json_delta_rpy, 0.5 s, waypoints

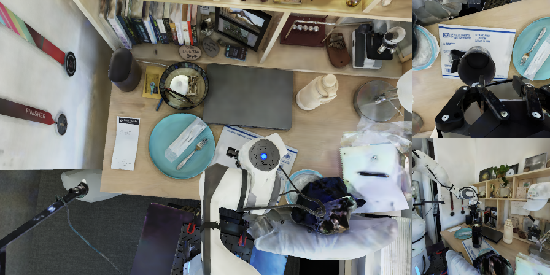R 447 -27 262, 0 0 -100, 9 100 0, 57. Camera 392 91 1285, 9 2 -100, 22 -97 0

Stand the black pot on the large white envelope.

{"done": true}
